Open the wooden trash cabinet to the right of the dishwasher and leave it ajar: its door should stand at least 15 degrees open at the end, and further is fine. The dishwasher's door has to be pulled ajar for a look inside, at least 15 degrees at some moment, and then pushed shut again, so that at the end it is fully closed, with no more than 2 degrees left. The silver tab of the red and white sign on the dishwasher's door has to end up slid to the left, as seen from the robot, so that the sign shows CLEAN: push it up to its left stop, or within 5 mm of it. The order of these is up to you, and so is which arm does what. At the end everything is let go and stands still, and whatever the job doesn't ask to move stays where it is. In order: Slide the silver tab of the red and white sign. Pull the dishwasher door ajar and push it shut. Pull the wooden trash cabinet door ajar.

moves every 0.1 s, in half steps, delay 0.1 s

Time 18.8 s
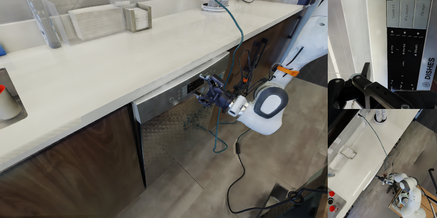C543 R530596396420479555483598513088e635502366

R472522534492500493500
R486530521492500493500
R493558514492500493500
R497588507492500493500
R501604504492500493500
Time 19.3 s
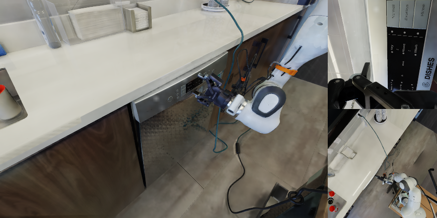C543 R530596396420478555482597513088e635503367

R524608487492500491500
R547614470489500488500
R548614467487498484500
R570608463486500481500
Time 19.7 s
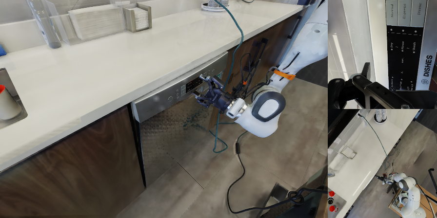C543 R533596394421471554476596516088e635506367

R586600464485500479500
R602592460485502477500
R590592469484502475500
R594584480484500473500
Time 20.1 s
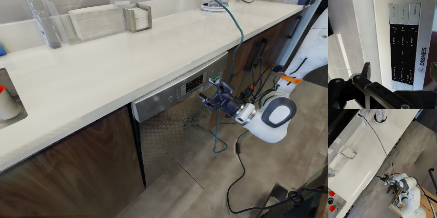C543 R542597389421470554475595516088e639507366

R598578490484498471500
R593574495483496469500
R601570505481496469500
R607566512479496470500
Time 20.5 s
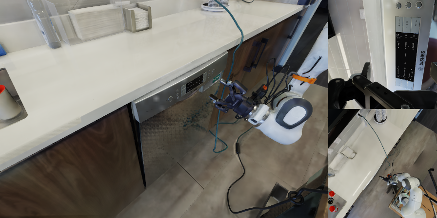C543 R553596388421472554477596516088e644502365

R597568514479496470500
R601564522479496470500
R597564525479496470500
R594566527479496470500
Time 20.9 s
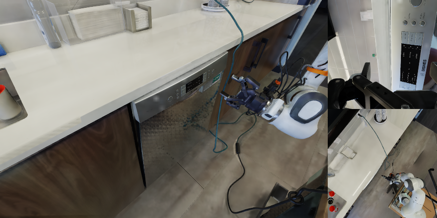C543 R564593390419474552479597515088e649495364

R574572521480498472500
R564574523480498472500
R555576521480500472500
R554578522480500472500
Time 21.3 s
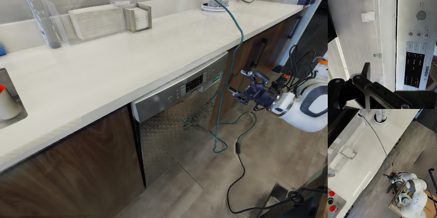C543 R571590393418475551479597514088e650489362

R554578523480500472500
R554580522480500472500
R552582522480502472500
R550582522480502472500
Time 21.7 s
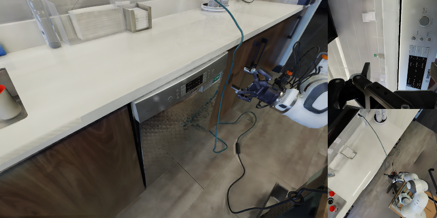C543 R573588395417476550480597514088e651487361

R549584520478502472500
R549584520478502472500
R545586519480502472500
R541586518480502472500
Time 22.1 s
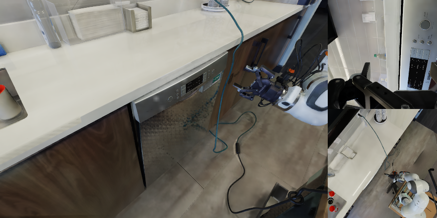C543 R575587396416477549480597513088e651485360

R538588515480504472500
R536590515480504472500
R535590513480504472500
R536592515480504473500
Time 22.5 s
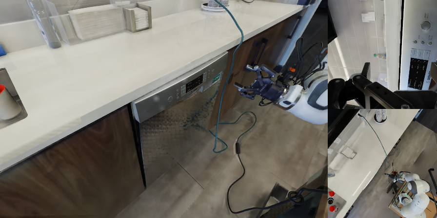C543 R576588396416479549482598511088e651484360

R532582516483504475500
R521566514488504480500
R506548509491502486500
R495532503494498491500
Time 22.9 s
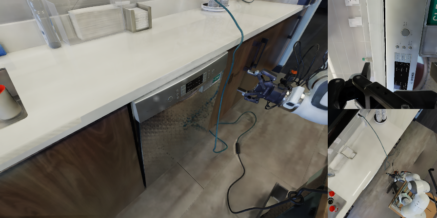C543 R581595398416489553491599506088e651484360

R489518498
R493510497
hold
R504502499
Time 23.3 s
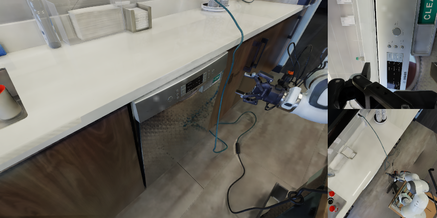C543 R579598398414492551493600504088e650484361

R506500499
R504500499
hold
hold
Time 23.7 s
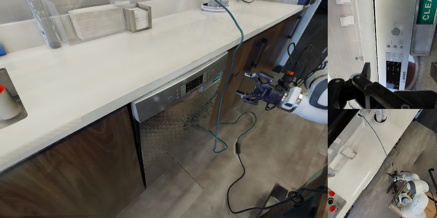C543 R580598398415492551493600504088e650484361

hold
R524500519506504491500
R547504539510508480500
R560506551513510473500
R568502559515510466500
R568498563517508464500
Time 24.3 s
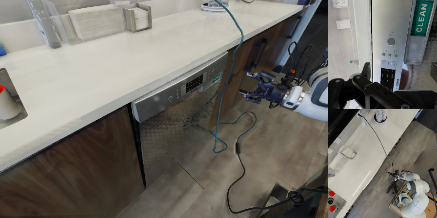C543 R587600404416498555503600507088e650482360

R561496559515508464500
R561496559515508464500
R562498561517508462500
R557500556515506464500
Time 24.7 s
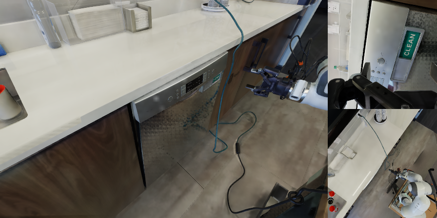C543 R598601413420508559519597513088e650477358

R559500557515506462500
R559500559514506460500
R553500556515506462500
R551498559515506462500
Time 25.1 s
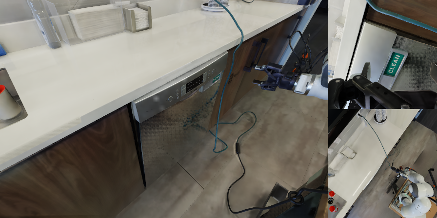C543 R608601422425517564536592518088e649473356

R554500562517506462500
R551500559515506462500
R553500560515506462500
R554500564514506460500
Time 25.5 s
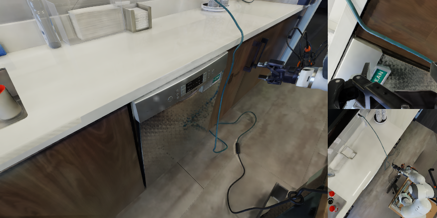C543 R617602432431525568552583522088e648470355

R552500561515506462500
R552498563515506462500
R555498566515506462500
R550500561513506465500
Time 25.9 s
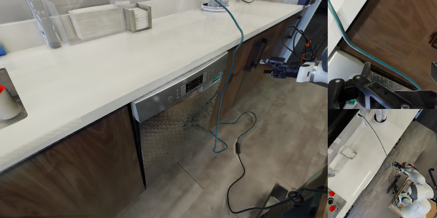C543 R627602441439531573566571524088e646470355

R552498565513506463500
R553498569514508460500
R550498565513506463500
R549498567513506463500
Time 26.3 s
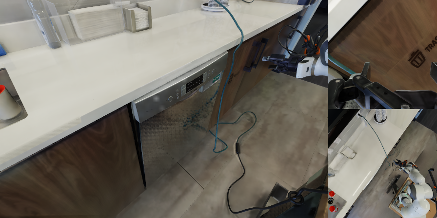C543 R636601451449536578578558525088e644470356

R552498571514506460500
R549502567513506463500
R549504569513506463500
R550506573512506461500
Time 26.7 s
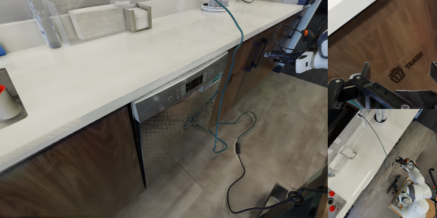C543 R644598461458539582587542524088e642470356

R547508570513506463500
R546504574513506463500
R542502575513506463500
R540500573511506465500
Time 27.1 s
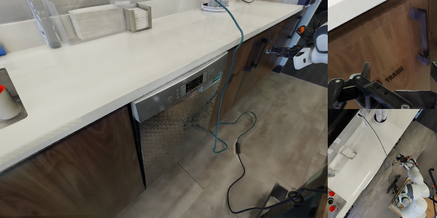C543 R652596471469539587594526522088e640473358

R526504556508504472500
R520504547507504476500
R514502540505502476500
R514502536504502479500
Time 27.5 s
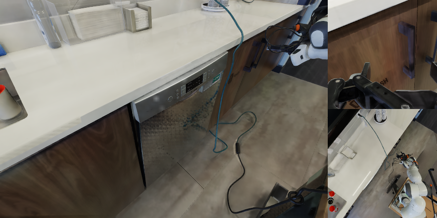C543 R656593478476538589597514520088e638475359

R511500534504502481500
R508502529505502483500
R507504525503502483500
R506508521501502485500
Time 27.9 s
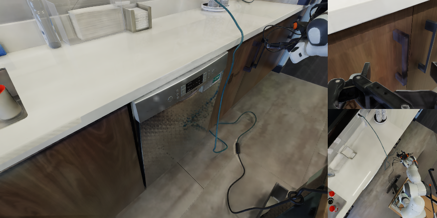C543 R658591483479537590598508519088e637476360

R506508521501502485500
R504506522501502485500
R504508518501500487500
R500510512502500489500
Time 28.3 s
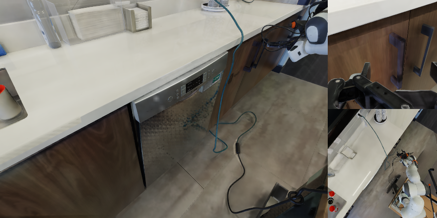C543 R659590485482537591598504518088e637477360

R500512508500500492500
R499514506500500492500
R499514504499500494500
R499514504499500494500
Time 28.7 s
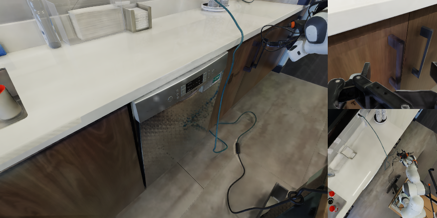C543 R660590486482537591598502518088e636477361

R496512503
R496508503
R498504502
hold
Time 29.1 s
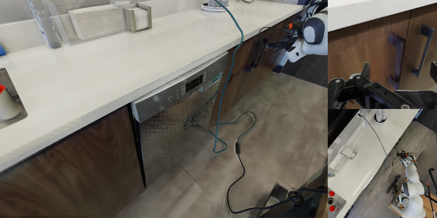C543 R659592486483538591598501518088e636478361

hold
hold
hold
hold
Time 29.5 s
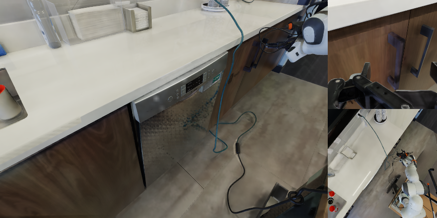C543 R659592486483538591598500518088e636479361

hold
R503510526500498500488
R507522554500496500488
R508526566500496500491
R506538578498494502490
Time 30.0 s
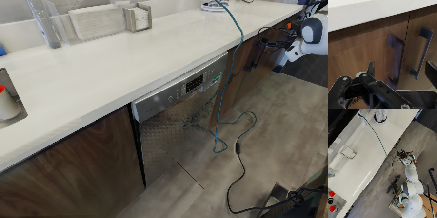C543 R660592491484537591598499518075e636483363

R508546586498494502491
R506538570498494502490
R507538572498494502491
R507538574498494502492
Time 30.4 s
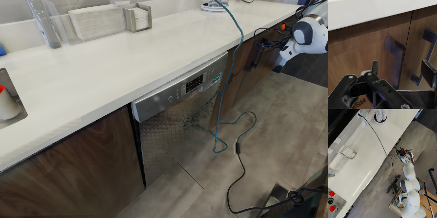C543 R660597500482538591598499520065e636495365

R505534574498494502489
R503534575500494502495
R503532565500496502492
R502530557
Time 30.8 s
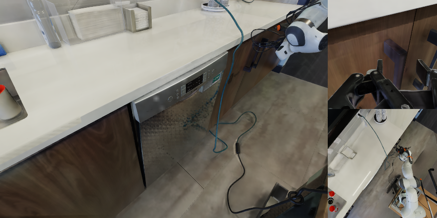C543 R659600510480538590598499522053e637508366

R503524542
R503518532
R504512522500498502490
R507506515500498502490
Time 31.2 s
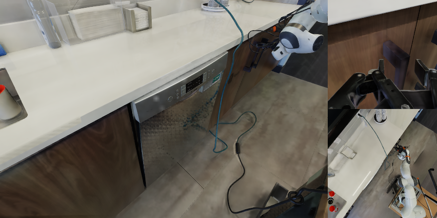C543 R659603514480538590597499522048e638520366

R508504509500498502485
R509502506500498502493
R511502504500498502490
R511504502
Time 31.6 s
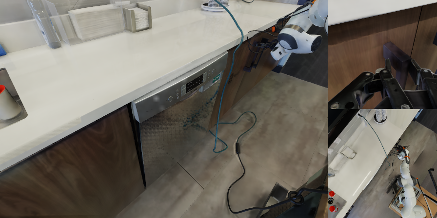C543 R658603516479537590597499523032e638524365

R508504500498498502493
R504504501
R500502502500498500495
hold
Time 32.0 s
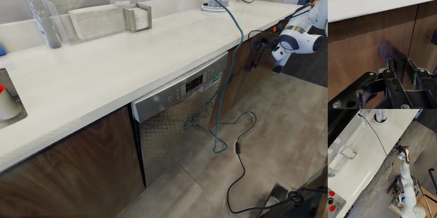C543 R660604516479538590597500523024e639526364

R496500501500500500495
hold
R500498502500500500494
R500498502500500500495
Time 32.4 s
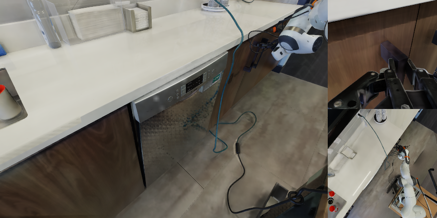C543 R659604516478538590597500524022e640526364

R500498502500500500478
hold
hold
hold
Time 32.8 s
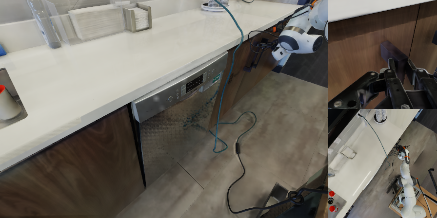C543 R659604516478538590597500524022e640525364

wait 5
R505498495
R510498488
R521498471
R531498455
R545498431
R555498413
R562498395498506500490
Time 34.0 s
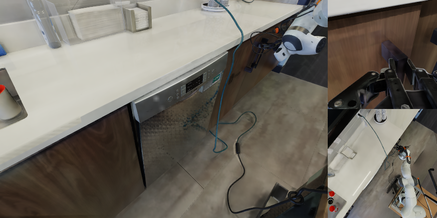C543 R662604512475536590596499527020e641519365

R567498382496508501490e532348497
R556498396496510501490e527372494
R553498391496510501490
R552498385496510501490
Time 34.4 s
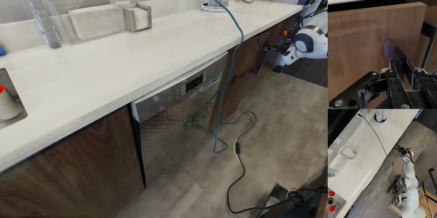C543 R668604502475536590596500527018e644506366

R549496382496508501490
R545496382498508500490
R537496392498508500490
R531496404498510500490
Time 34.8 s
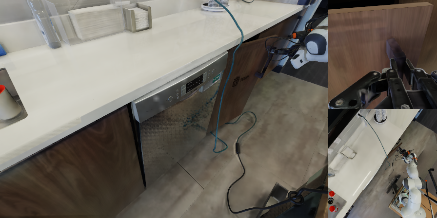C543 R673604491474537589596500527016e646497364

R524496421498510498490
R519496435498510498490
R514496448500508500490
R511496457500508500490
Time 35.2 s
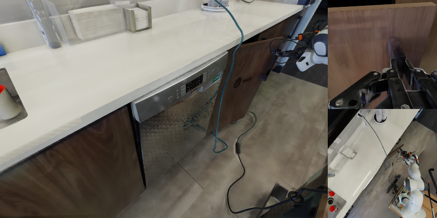C543 R675604485476538589597500526016e647492363

R509496465500506500537
R508496468502506500537
R508496470502506500537
R503492475502506500527
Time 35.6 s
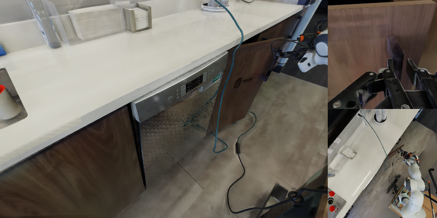C543 R677605483477539589597501524034e648491363

R490488482502502500519
R483488485502500500509
R483492487
R490498490
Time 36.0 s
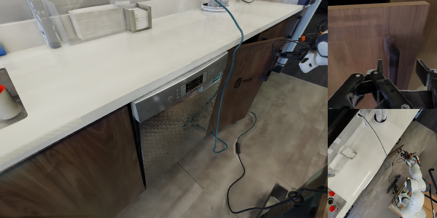C543 R676603482478537590597500523053e648489362

R498502492
R502504498
R504504501
R505504503
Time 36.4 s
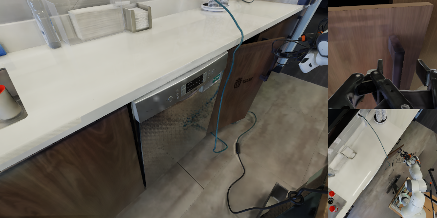C543 R675603480478538590597500524053e648487362

R505504503
R505498483500500500518
R503494465500500500518
R492484451500500500533
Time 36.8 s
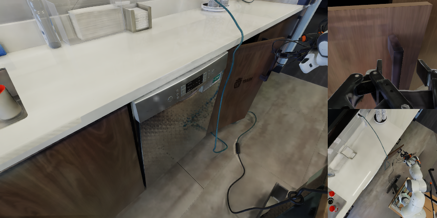C543 R676603479478537590597500524064e648486362

R483474446500500500523
R478468452498500500515
R460452457498500500506
R447440460
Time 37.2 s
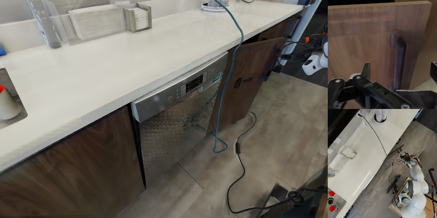C543 R674601473478537590597500524087e648480360

R453450469
R465466477
R481482486
R492496491
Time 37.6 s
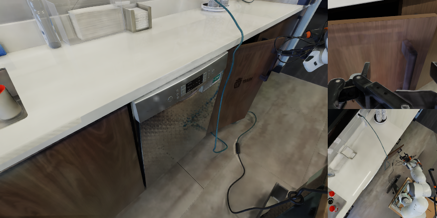C543 R669594470478537590597500524087e646473357

R497500495
hold
hold
hold
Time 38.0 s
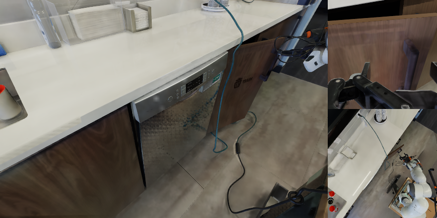C543 R668595469478537590597501524087e645472357

hold
R504500501
R506502501
R504502499
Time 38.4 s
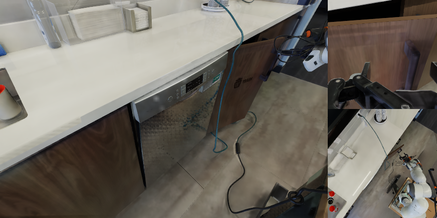C543 R668594469478537590597500524087e645472357

hold
hold
hold
hold
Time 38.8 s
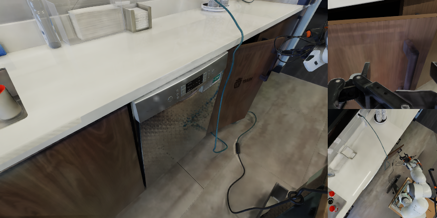C543 R668594469478538590597500524087e645472357

hold
hold
hold
hold
